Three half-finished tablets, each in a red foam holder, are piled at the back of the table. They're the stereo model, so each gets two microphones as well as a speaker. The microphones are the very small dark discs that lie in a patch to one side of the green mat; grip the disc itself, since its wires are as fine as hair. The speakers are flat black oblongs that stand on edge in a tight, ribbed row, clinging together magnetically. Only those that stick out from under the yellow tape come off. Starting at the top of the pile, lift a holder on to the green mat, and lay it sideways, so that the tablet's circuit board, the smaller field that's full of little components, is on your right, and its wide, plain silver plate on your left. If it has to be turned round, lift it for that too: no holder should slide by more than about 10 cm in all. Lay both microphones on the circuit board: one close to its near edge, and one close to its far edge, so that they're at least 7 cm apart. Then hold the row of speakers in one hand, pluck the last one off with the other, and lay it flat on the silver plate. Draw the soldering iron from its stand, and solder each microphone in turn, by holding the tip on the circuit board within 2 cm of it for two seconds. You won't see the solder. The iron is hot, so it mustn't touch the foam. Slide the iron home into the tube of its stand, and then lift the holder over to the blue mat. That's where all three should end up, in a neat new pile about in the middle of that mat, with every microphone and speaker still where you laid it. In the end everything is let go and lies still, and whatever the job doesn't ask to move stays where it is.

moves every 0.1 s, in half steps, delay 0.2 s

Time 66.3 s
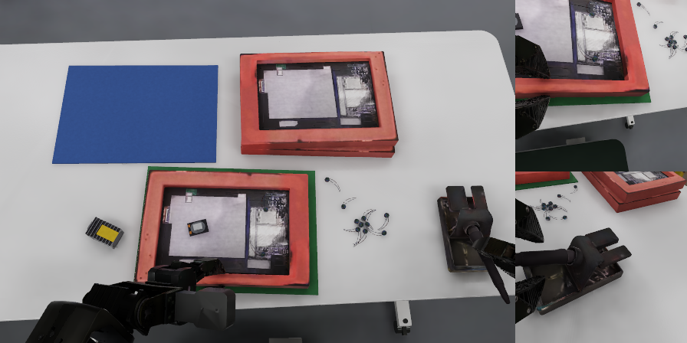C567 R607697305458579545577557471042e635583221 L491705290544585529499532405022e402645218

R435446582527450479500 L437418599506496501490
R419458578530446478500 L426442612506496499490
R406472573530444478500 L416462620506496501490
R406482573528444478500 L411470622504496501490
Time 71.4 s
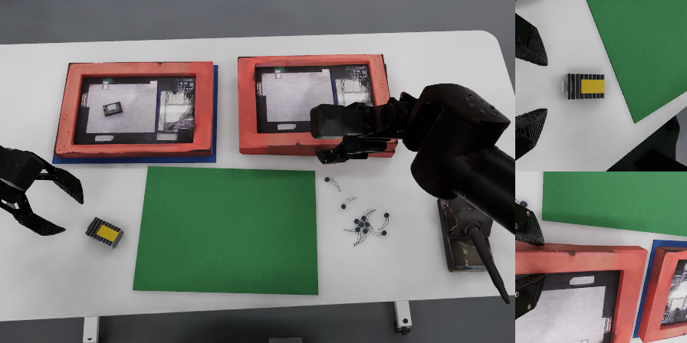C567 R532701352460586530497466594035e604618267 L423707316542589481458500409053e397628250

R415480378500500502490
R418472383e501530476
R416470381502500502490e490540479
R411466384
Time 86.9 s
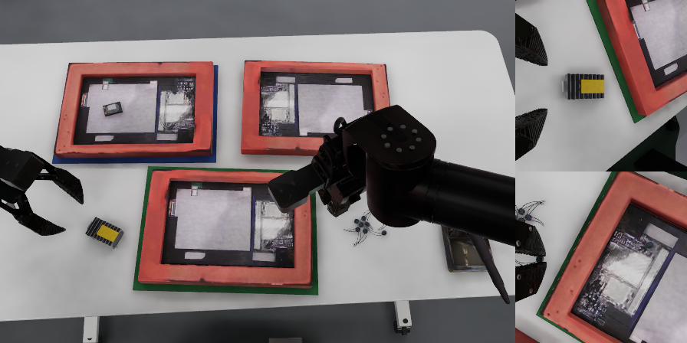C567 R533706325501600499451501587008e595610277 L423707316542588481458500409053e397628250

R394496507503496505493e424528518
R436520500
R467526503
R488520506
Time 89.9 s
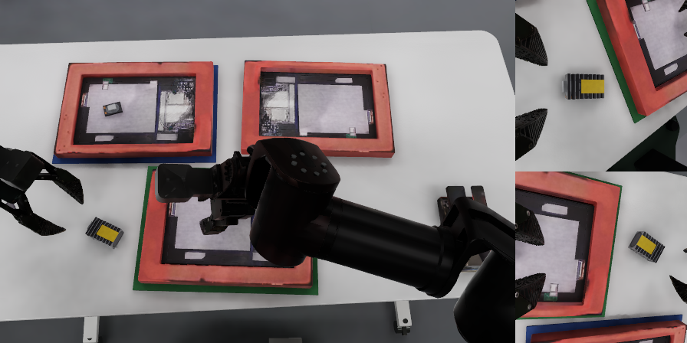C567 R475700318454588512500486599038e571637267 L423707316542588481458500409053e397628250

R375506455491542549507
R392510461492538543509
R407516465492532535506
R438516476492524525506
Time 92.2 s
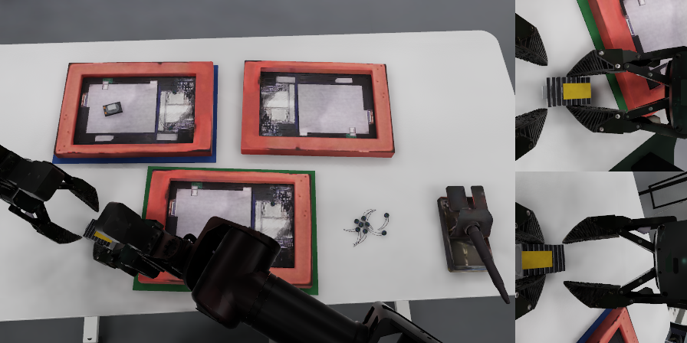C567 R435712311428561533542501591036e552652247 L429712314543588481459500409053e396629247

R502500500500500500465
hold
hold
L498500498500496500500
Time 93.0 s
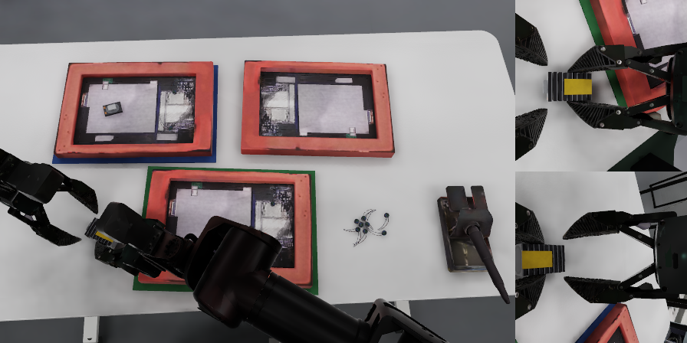C567 R436712311428561533542500591036e552652248 L429712313543588482460500408046e395628246

L498500500500498500466
L498500500500500500466
L498500500500500500466
L488498506
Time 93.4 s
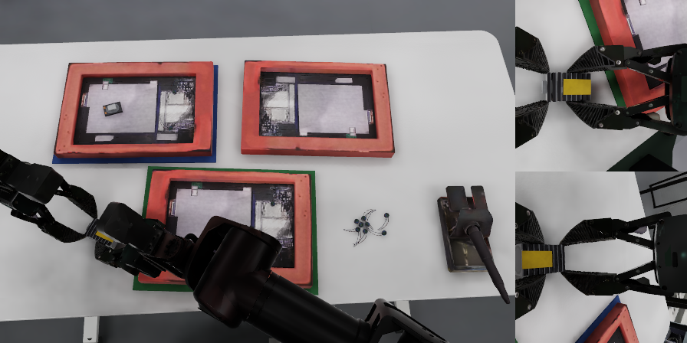C567 R436712311428561533542500591036e553652248 L429712313544588482461501408034e395628246

L477498511
L468498515
L472496516
L484498509
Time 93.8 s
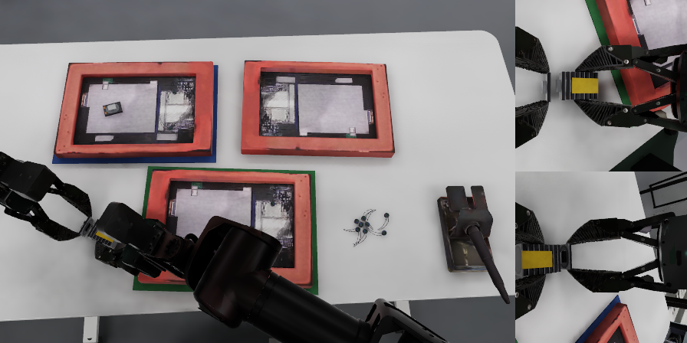C567 R436712311428561533542500591036e553652248 L425712315544588482461501408034e396628248

L497498505
L502500500
hold
hold
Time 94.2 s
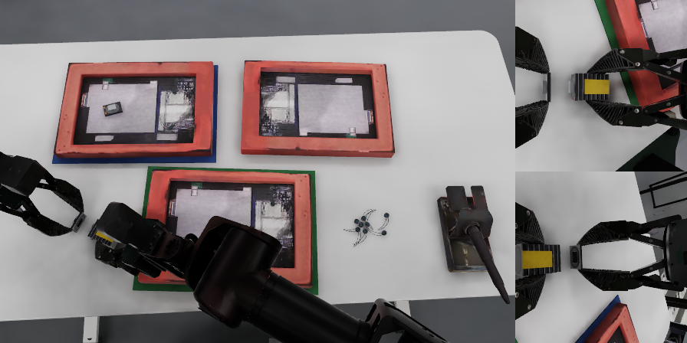C567 R436712311428561533542500591036e553652248 L423711316544588482461501408034e397627250

hold
R500500500500500500519
R500500500500500500519
R500498500500500500517
R500498500500500500508e508492518
R513480495e528492521 L502478500502500502490
R531464491 L504454501
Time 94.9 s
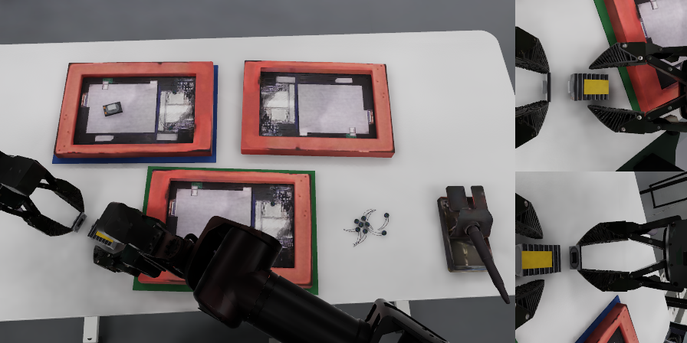C567 R435711311428561533542501591053e555652248 L423711316544588482461501408034e396627249

R567456486498508502500 L533446501519512515490
R600460485493516505500 L561454501533524528490
R628474494490524508500 L588466493540534533490
R640482499488530510500 L590476493541534536490e481492473
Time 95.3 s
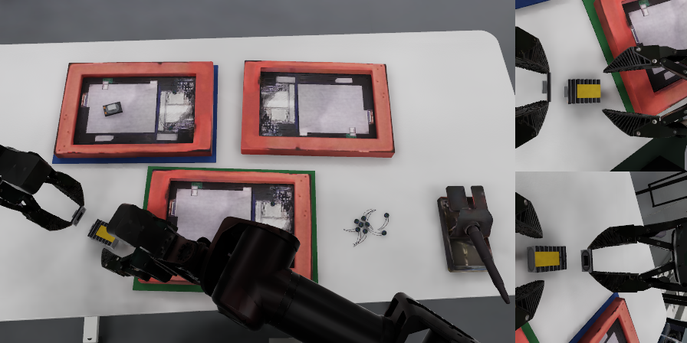C567 R447704308429561535546503589053e565653246 L429702317532594490455506411034e391625244

R644484496486532509500 L592484492541534536490
R644478496486532509500 L594484492541534536490
R642472497486530509500 L596488493539534535490
R642470497486530509500 L600490492540534533490
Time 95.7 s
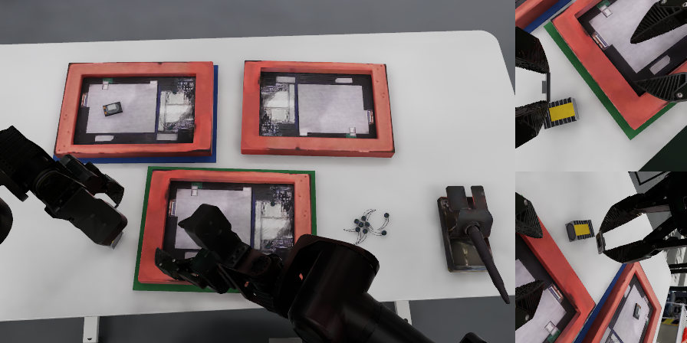C567 R477699307434560545564515575053e586653230 L447698318502598519430515430034e391627241

R642466499488530510500 L600492494540534533490
R642466497488532510500 L600494494540532533490
R644464497488532508495e554466414 L600506494540532533490
R642462497486530507495e546462416 L598514493540532533490
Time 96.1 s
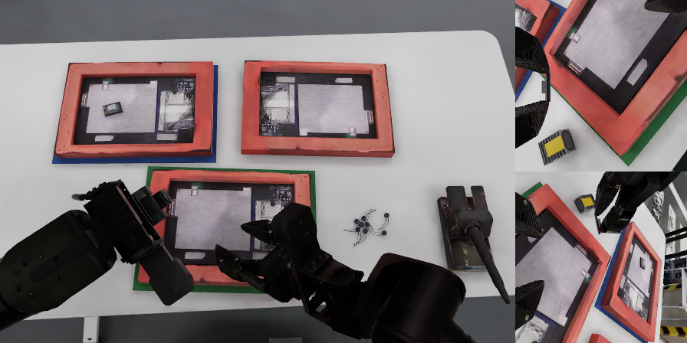C567 R505692306439560552577526559053e600648214 L465696318485586549413512452034e401636243

R640460497486530509495 L584530492532528532490
R642460499488532508500 L572540491527524527490
R642460499488532508500 L543542493517514516490
R642460497488530508500 L521546490505508507490
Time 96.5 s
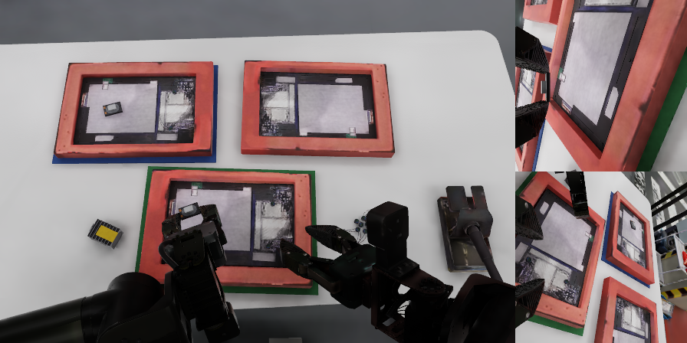C567 R531684305447561558584537539048e609639200 L480701318480568570404502471034e412644244

R644460499488530506500 L505530497
R642460497488530508500e507468450 L500518498e508512483
R644464497488532508500e501474457 L502510498e506512483
R646468500488534508500 L498510498
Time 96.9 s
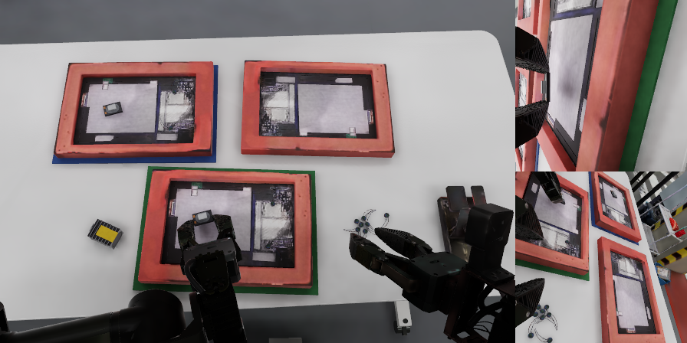C567 R558676304455564562588544518048e613631189 L482706318480567572404500473034e415647243

R646484500488532508500 L500506500500500500516
R648496498488532510500 L500502500500500500516
R642520497488532510495 L500500500500500498514
R634538497488530508495 L500500500500500498507
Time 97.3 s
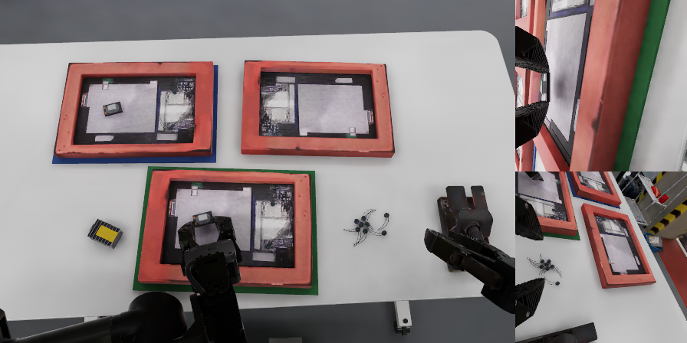C567 R583674303464567565587549498048e614627184 L482707318480567572404500473043e416647242

R607556497490524508495
R586562499492520506500
R551550501495512505500
R522540501497506505500
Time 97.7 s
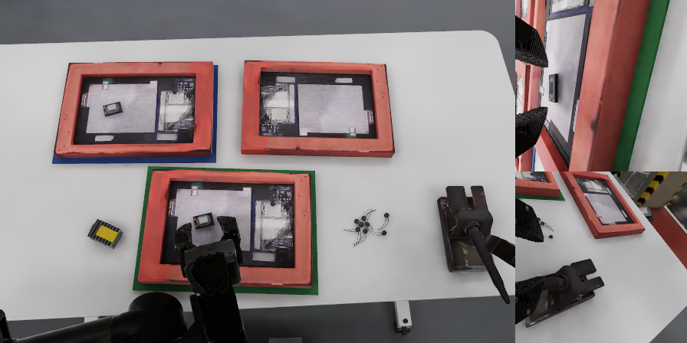C567 R607684302473570566583552479043e614626183 L482707318480567572404500473049e416647242

R505518505
R497506503
R491496504
R493498505
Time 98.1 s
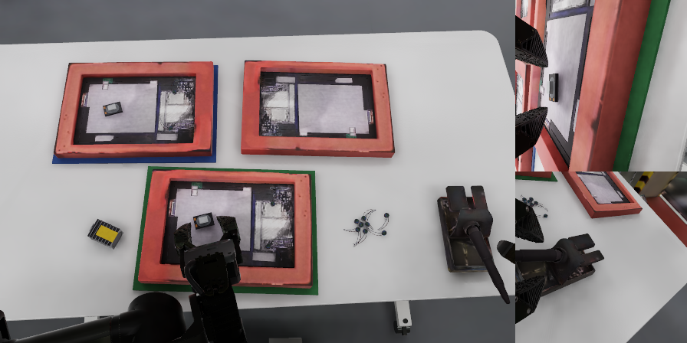C567 R611690302474571566582552476043e614627184 L482707318480567572404501473050e416647242

R493498505
R493498505
R495498503
hold
hold
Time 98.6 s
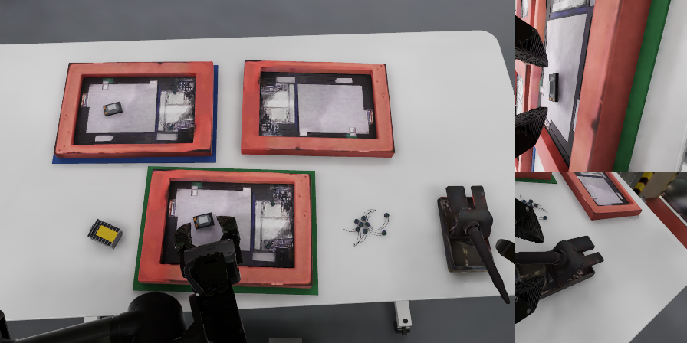C567 R610689302473570566581553476043e614627184 L482707318480567572404501473050e415647242

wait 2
R487520503 L500478498
R474540508 L498454498498498498500
R464550506 L480458487490484479500
R464548506 L461472475484472462500
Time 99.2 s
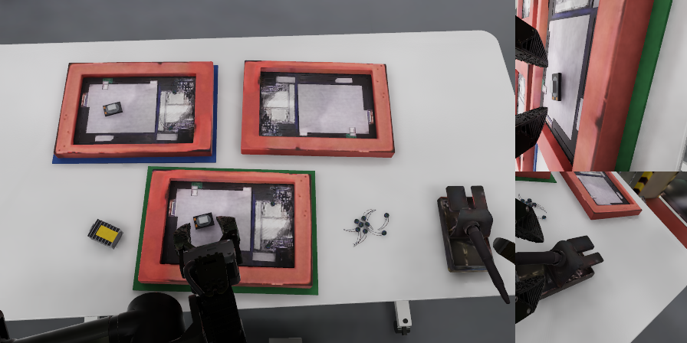C567 R608693303474571566582553476043e614628185 L482703317480568571404501472050e413646240

R474534504 L447490461479468454500
R481520502 L448500460478468452500
R493506503500500502460 L446502459478466454500
R496502499500500502460 L446500459478466454500e442470438
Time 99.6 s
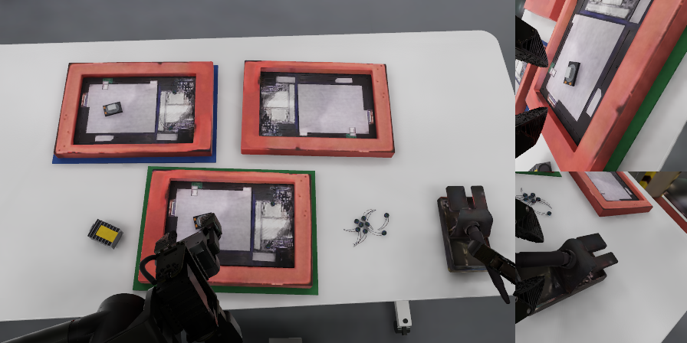C567 R603700305473570566581553476043e611631186 L473700311490581558416525451050e404643234

R500500500500500500466 L448500460478466452500
R500500498500500500482 L444502459478466454500
R498500498500500500482 L444500459478466454500
R498500498500500500482 L444500459476466454500
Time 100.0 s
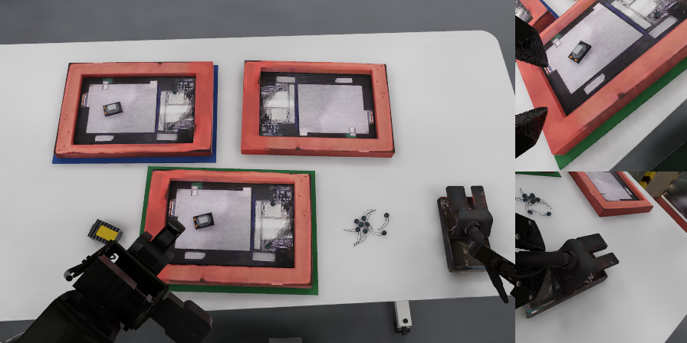C567 R603700305473570566581554476019e611632186 L464700303509590544443540428050e392634223

L443500461477466456500
L443498463477466456500
L449500464480472461500
L449500470483474465500
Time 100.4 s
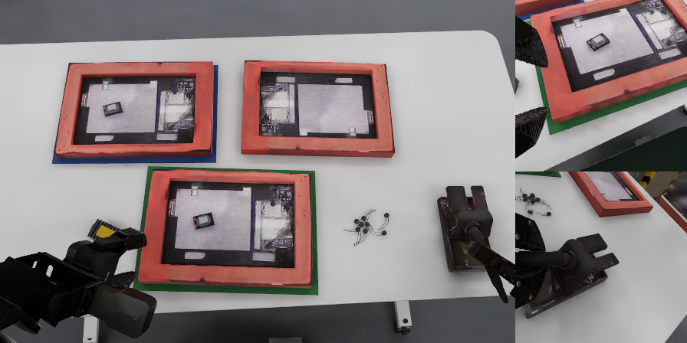C567 R603700305473570566581554476019e611632186 L455699295531589534477542412050e379616216

L458504476484482478500
L468506480489488487500
L486504489495494493500
L489506493
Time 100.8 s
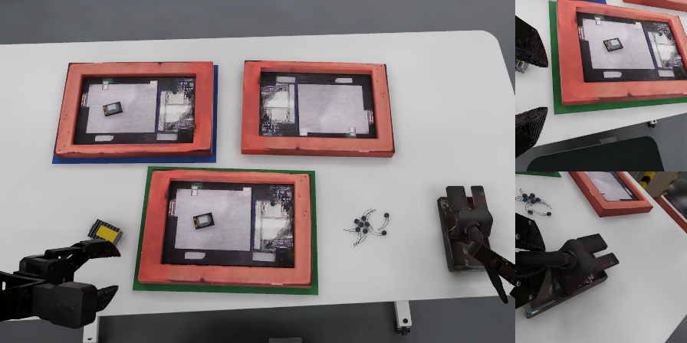C567 R603700305473570566581554476019e611632186 L448699290544584531498536407050e373595217

hold
hold
hold
R500496498494500501490
R499492496488500499490
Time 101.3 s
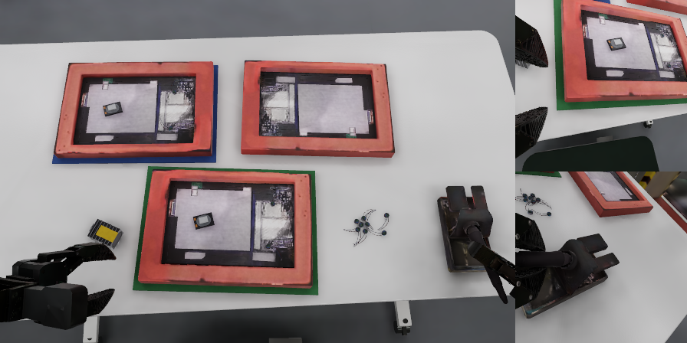C567 R603700305473570566581554476019e611632186 L447699290544584531499535406050e373591219

R503484488490500498490
R504478482494500499490
R508468463
R512460447
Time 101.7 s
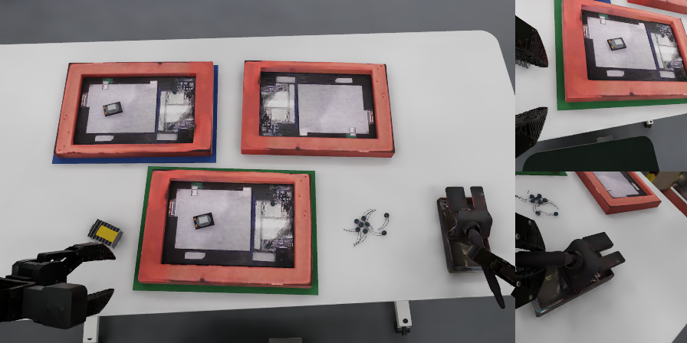C567 R602698300472575559581552472019e612629183 L447699290544584531499535406050e373592219

R513456433
R512454427
R513462443
R513472462
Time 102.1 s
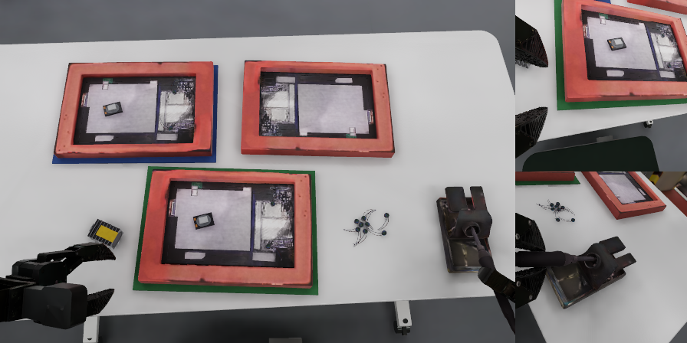C567 R602690286472575559581552473019e609625175 L447699290544584531499535406050e373592219

R509484486
R510492500
R509494506
R508494508
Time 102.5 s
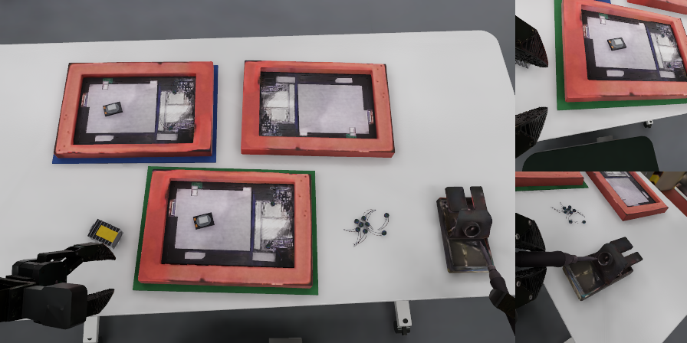C567 R602688282472576559581552472019e607622170 L447699290544584531499535406050e373592219

R509494506
R508494508
R507496506
R503496505
R503496505
R502498502
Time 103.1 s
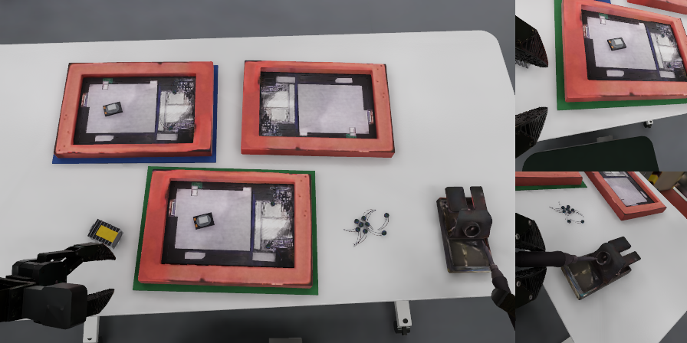C567 R603688282473575560581552472019e607622170 L447699290544584531499535406050e373592219

hold
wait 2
R477498503496502501490
R452496504491506504490
R406496506486508507490
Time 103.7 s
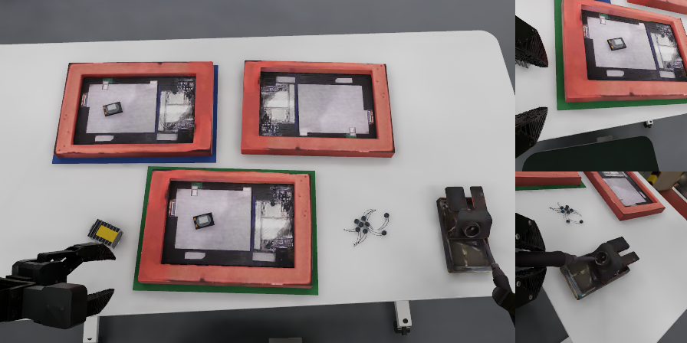C567 R604687283474576560581551470019e607623170 L447699290544584531499535406050e373592219

R378498505481510510490
R353496506478508514490
R349496507477510513490
R344494510477510513490
